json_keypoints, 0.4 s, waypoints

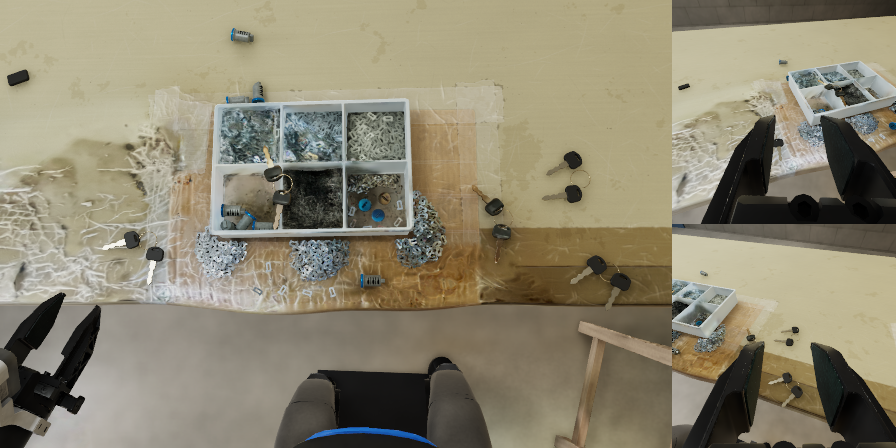R 193 -272 188, 88 31 -35, 32 -95 -4, 34. L 178 280 174, 90 -30 -33, -30 -95 4, 34. Camera 147 6 695, 21 6 -98, 2 -100 -6
{"right": {"points": [86.8, -309.2, 230.0, 184.1, -246.0, 188.9, 201.4, -297.5, 186.5]}, "left": {"points": [70.8, 316.0, 213.3, 170.2, 254.5, 174.9, 186.6, 305.9, 172.9]}}

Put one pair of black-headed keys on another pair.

{"right": {"points": [174.8, -246.8, 141.2, 283.5, -218.9, 90.9, 283.2, -273.0, 89.3]}, "left": {"points": [133.9, 293.4, 104.4, 228.0, 252.4, 36.6, 235.6, 305.2, 36.3]}}
